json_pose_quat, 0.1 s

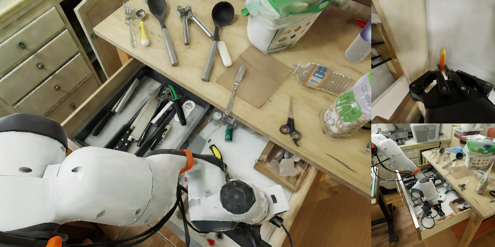R 561 -579 42, 28 -33 -90, -8 93 -36, 13. Camera 333 -448 850, 34 30 -89, 65 -76 0
{"arm": {"position": [0.561, -0.579, 0.042], "rotation": [0.133, -0.066, 0.973, -0.178], "gripper": 0.013}}

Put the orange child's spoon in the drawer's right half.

{"arm": {"rotation": [0.143, -0.063, 0.972, -0.173], "gripper": 0.026}}
